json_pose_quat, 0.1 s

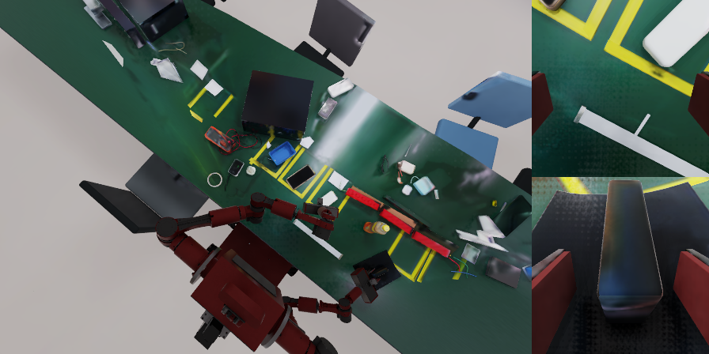R 447 -568 33, 78 -38 -50, -44 -90 0, 56. L 524 -62 188, 18 10 -98, 50 -87 0, 80. Camera 288 94 1472, 15 12 -98, 62 -79 0
{"right": {"position": [0.447, -0.568, 0.033], "rotation": [0.113, 0.842, -0.195, 0.489], "gripper": 0.056}, "left": {"position": [0.524, -0.062, 0.188], "rotation": [0.027, -0.961, -0.256, -0.102], "gripper": 0.080}}

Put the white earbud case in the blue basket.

{"right": {"position": [0.447, -0.568, 0.049], "rotation": [0.115, 0.842, -0.196, 0.490], "gripper": 0.055}}
